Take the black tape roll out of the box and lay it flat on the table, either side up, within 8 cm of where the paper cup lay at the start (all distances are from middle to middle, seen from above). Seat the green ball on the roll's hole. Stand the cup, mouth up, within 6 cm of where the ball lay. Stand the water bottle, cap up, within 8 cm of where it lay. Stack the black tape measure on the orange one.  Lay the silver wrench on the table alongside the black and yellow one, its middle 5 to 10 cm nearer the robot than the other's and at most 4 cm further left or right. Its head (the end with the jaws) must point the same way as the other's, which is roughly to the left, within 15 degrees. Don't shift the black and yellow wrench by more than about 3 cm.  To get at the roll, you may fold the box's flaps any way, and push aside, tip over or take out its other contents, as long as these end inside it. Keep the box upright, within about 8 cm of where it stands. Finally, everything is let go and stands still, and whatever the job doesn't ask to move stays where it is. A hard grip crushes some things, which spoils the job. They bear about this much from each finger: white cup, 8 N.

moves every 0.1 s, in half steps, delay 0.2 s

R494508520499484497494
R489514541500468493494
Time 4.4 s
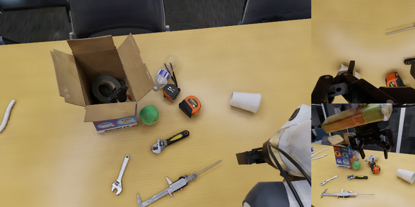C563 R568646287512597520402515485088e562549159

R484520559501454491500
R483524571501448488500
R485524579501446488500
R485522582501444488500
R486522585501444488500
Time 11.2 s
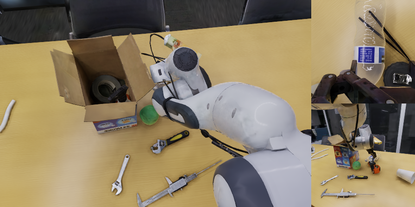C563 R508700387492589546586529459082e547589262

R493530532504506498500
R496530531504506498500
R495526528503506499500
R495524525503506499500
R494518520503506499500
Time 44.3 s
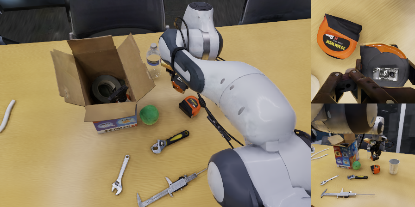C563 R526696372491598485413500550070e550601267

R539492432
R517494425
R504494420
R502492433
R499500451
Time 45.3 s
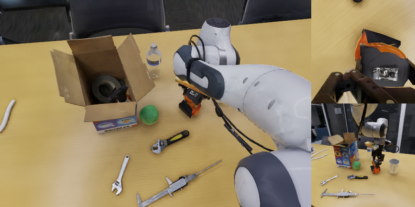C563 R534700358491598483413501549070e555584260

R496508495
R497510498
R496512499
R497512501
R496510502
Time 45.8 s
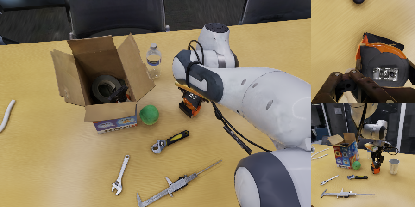C563 R534702356491598483413501549070e555584260

R496506502
R497506505
R497504505
R497504505
R496504502
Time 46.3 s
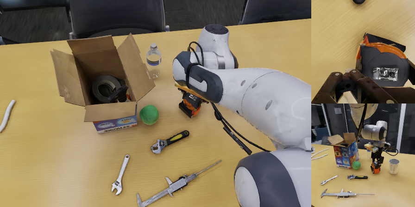C563 R534703356491598483413501549070e555584260

R496502499
R497500498
R496500495
R496498495
R497498493
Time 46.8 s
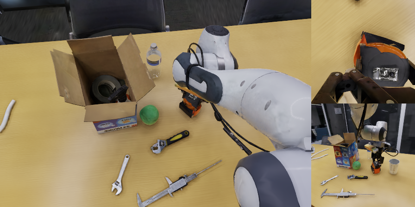C563 R534704358491599485413499550070e555584260

R497498493
R499498494
R499500494
R501500496
hold
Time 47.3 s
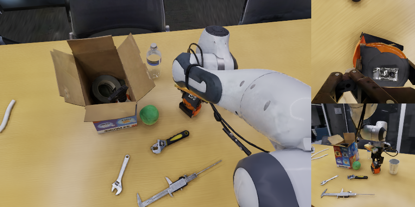C563 R534703357490598485413499550070e554584260

hold
hold
hold
R502500501498502499518
R502500501498502499518
R502500501498502499518
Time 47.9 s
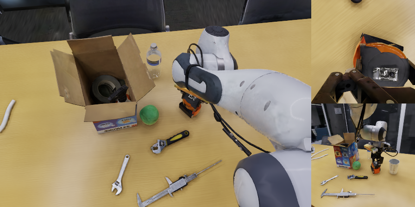C563 R533703357490598485413499550070e554584260

R503500502499500497511
R502498504
R502498504
R502498504
R502498504
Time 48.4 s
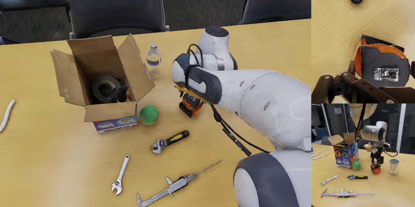C563 R533704356491598485413499550088e554584260

R502498504
R502498504
R502498504
R502498504
R506462509
R508426513
R505390518500506500500
R500368517502512501500
R484368516503526499500
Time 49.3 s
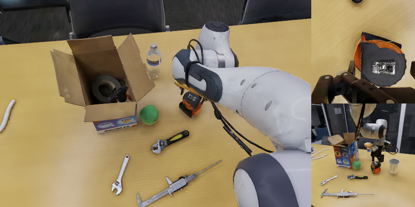C563 R534698358492598485413500550088e554583259

R469378513504540501500
R457392510504548501500
R448402508503552502500
R448406508503552502500
R450406509502554504500
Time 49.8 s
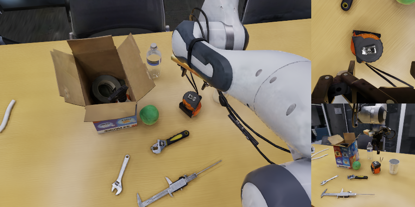C563 R531674362491599490425500566088e553575254

R448406508504554505500
R446406509504554505500
R441412508504554505500
R435416507504554505500
R429424505503554507500
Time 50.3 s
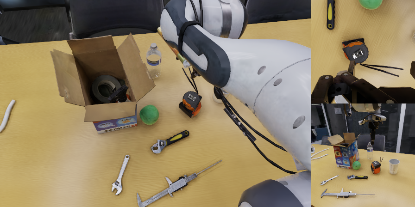C563 R522655364490599497452498588088e550570249

R424432501502554508500
R418438500502554508500
R415444500502554508500
R410452497502552508500
R409460496500550510500
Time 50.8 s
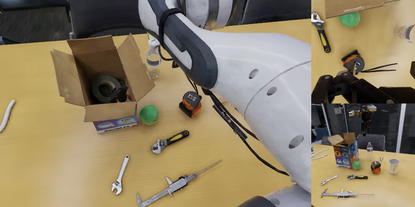C563 R507639365489599505489494599088e545568246

R429472498500538510500
R430478496500536510500
R426482498500538510500
R433486498500534510500
R421486499502534511500
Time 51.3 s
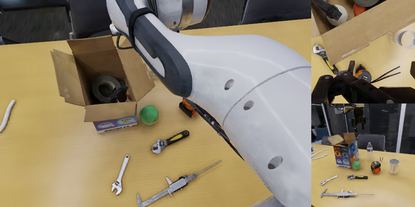C563 R492632363488599510517492598088e540568244

R415490500502536511500
R420492504503534509500
R413494506505536511500
R408496510505538511500
R417500516506534509500
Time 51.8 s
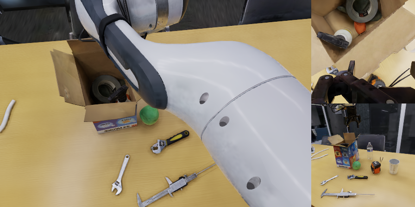C563 R478628360488598512538493592088e535568242

R411500517506534509500
R408500517506538509500
R416502520507534507500
R422528522507532507500
R431548523507528507500
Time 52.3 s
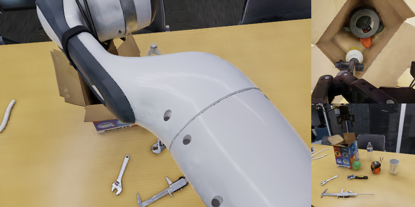C563 R462625358487598517559494581088e529571242

R440560527506526509500
R459548528505516506500e463536509
R474546528504510505500e468530505
R478542526504506508500
R476540525504504508500
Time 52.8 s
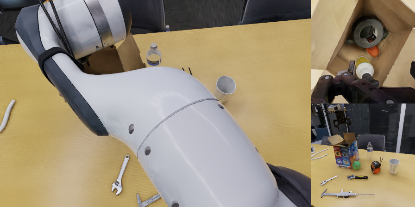C563 R454632358489597520570493571088e523575242

R480540523503504509500
R482540519502504508500
R484536516502502508500e481516499
R484534516502502508500e479514495
R483534515502500508500
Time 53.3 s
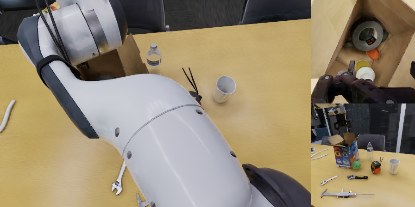C563 R453637359489597520572493569088e520577242

R484534513503498507500
R487530515503496507500
R490526515503496507500
R491520513502496508500e492506497
R491518513502496508500e492504497
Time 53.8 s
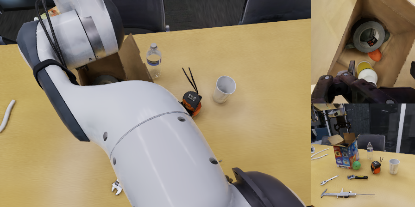C563 R452640360490597521573493568088e518579241

R492516512503496507500
R492518512503494507500
R494516508501496506500
R498512506
R501504503
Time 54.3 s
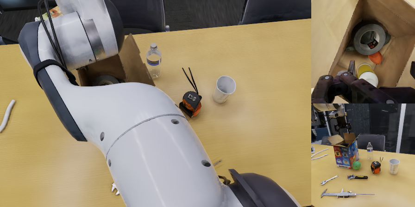C563 R450642361487597521573495568088e517580241

hold
hold
hold
hold
hold
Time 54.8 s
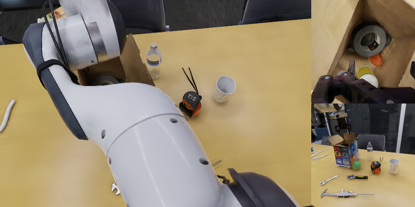C563 R450643362486597521572495569088e516580241

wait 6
R496524502502502501460
R494552505505504503460
R490578508507504505460
R487594508505506503460
R486600507505506503460e467526492
R483600510507508505467e461534493
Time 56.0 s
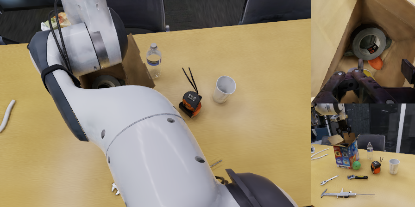C563 R450648363484596524573495568059e516580241

R485600514507508505478
R487602515505510503487
R493574514503506502500
R494574515502510504500
R492578516500514507500e469552506
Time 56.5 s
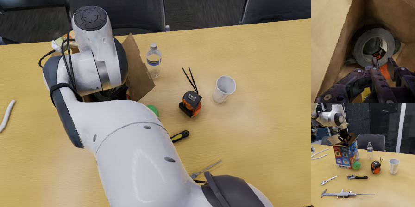C563 R448668364482595526577498563022e511585241

R492566516500512507500e471550504
R492578519499514504500
R488588518498514506500
R483576518498512506500
R483580522498514506500
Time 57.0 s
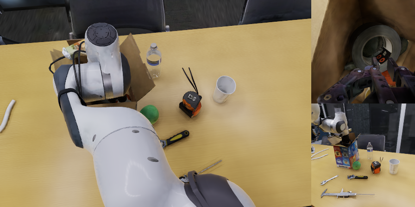C563 R448680365478594525582504557022e508592242

R480576525498514506500e479578520
R480564525500512507500e482574516
R481560528501508503500
R479554524
R476548520
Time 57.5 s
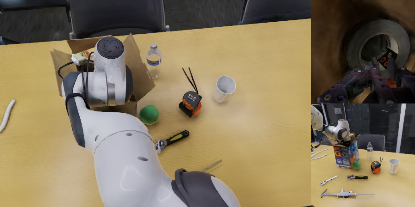C563 R448692367476594524586509550022e505600244

R479538517
R483536518
R486532517e492556509
R486530517e490556508
R484532513
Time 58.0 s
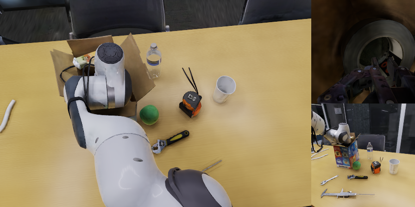C563 R446698369476594525586509550022e504606246

R479536505
R479536503499496497500
R481530499
R484524502
R484518502
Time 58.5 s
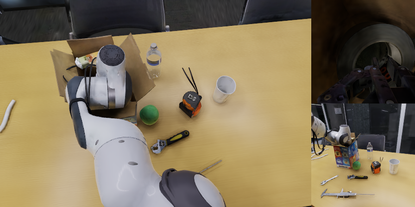C563 R446701370476593526587508549022e504610246

R486514503
R487514501
R487514501
R488514499
R490508500
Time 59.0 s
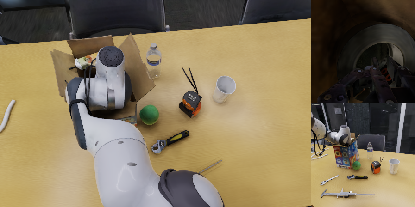C563 R446702371476594526587508549022e504612247

R493504503
R499504502
hold
R503504499
R503504499
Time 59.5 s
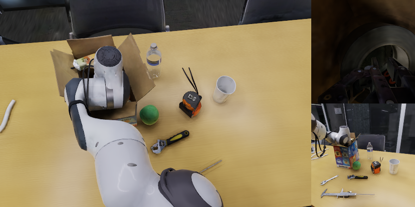C563 R444703371476594525586508550022e504614247

R503504499
R503504499
R503504499501500498540
R503502499501500498540
R503502499501500498538
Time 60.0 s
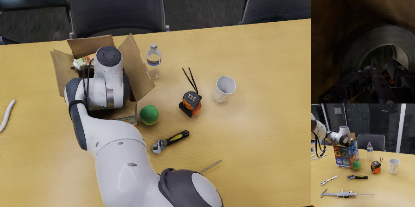C563 R444703371476594525586508550025e504614247

R503502499501500498528
R501502498501500498519
R500502500501500498518
R500502500501500498518
R500502500501500498518
R500502500501500498517
R500502500501500498517
R500502500501500498517
R500502500501500498517
R500502500500500500517
R500502500500500500517
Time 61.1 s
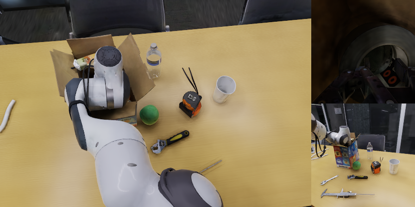C563 R444703371477594526586508550045e504614247

R500502500500500500517
R503476492500500500517
R505450486500500500517
R509420480501498498517
R511390473501494498517
R512358472502488497516
R513338470503482495516
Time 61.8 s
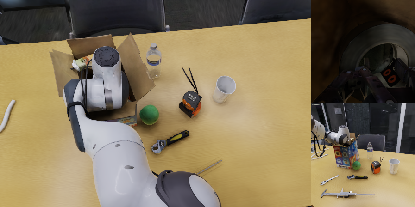C563 R445700370480594527586504551047e503612245

R511364469499484497516e496404456
R511402466494486501516e498424464
R511438469493490503516
R508460474494492505516
R506466477493494507516
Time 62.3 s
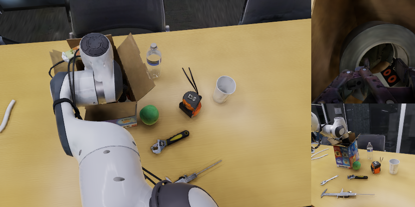C563 R446684369484594531584497555047e501603241

R504460481494494508516
R501456484494494508516
R496456488495494507516
R494466491497496505516
R495480494499498504516
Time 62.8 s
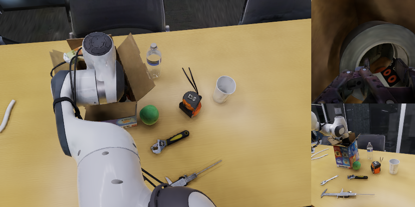C563 R447683367482594528583499556047e500601239

R497496498501500503516
R497508501500500500516
R499510504501500498516
R497508508501500498516
R499504509503500499516
